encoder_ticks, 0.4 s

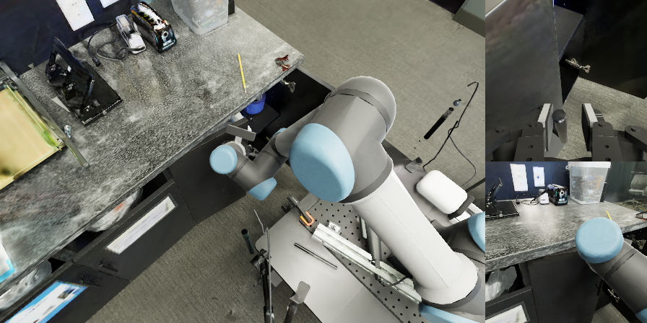R joints -167 -32 100 -171 -126 69, 639 133 253, 31 -54 -78, -87 -50 0, 25. Camera 225 490 1231, 34 -29 -89, -64 -77 0
145,1683,3181,108,610,2830,25

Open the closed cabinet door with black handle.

178,1667,3184,234,564,3013,25
